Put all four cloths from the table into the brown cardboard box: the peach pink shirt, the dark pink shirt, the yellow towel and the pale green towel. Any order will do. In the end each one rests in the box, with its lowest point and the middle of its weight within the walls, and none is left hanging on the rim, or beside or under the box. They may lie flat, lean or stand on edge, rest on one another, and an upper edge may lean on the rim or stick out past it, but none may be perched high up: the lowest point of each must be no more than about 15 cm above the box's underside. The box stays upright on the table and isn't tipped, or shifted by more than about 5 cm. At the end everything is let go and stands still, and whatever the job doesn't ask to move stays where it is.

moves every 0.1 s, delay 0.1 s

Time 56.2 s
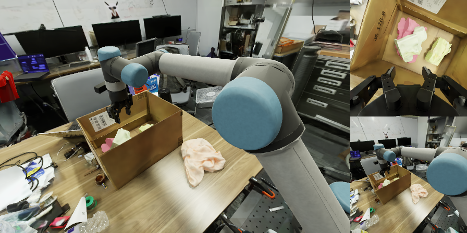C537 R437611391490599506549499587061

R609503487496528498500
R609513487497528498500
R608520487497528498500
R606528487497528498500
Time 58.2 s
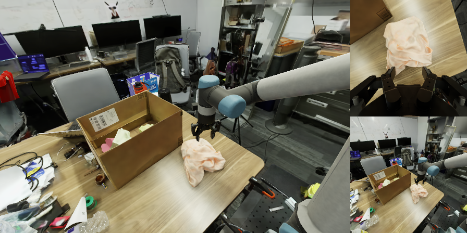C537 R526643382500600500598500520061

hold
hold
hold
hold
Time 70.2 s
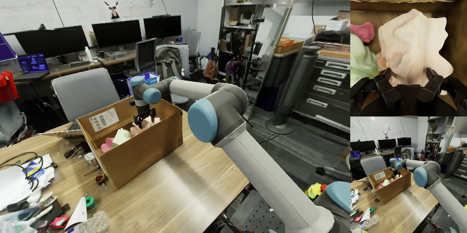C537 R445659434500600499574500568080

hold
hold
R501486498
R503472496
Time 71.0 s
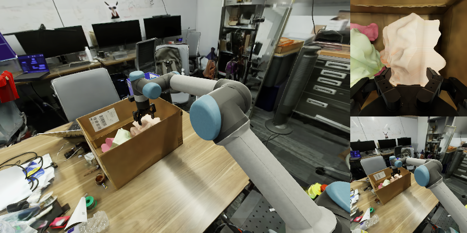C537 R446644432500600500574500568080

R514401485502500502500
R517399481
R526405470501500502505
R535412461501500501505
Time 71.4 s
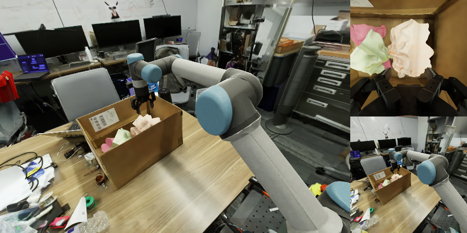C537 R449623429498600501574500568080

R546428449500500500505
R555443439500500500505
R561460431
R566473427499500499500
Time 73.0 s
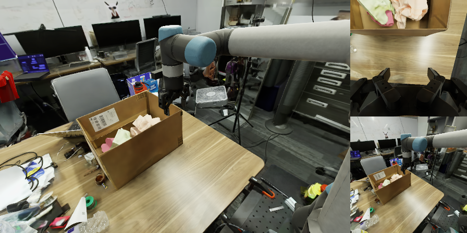C537 R494599381499600500574501568085

hold
hold
hold
hold
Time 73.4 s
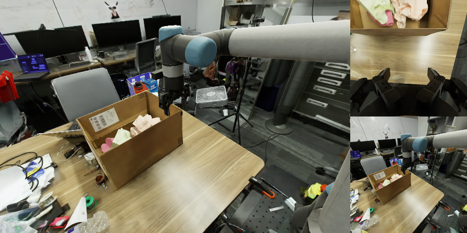C537 R494599381500600500574500568085

hold
hold
hold
hold
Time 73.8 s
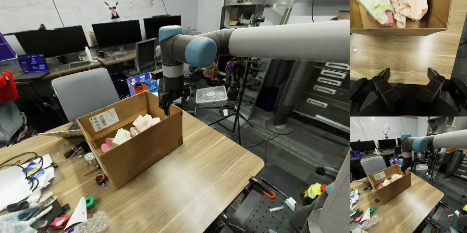C537 R494599381500600500574500568085

hold
hold
hold
hold
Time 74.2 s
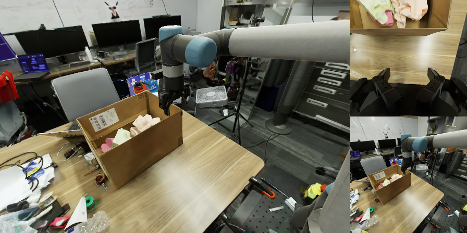C537 R494599381500600500574500568085

done
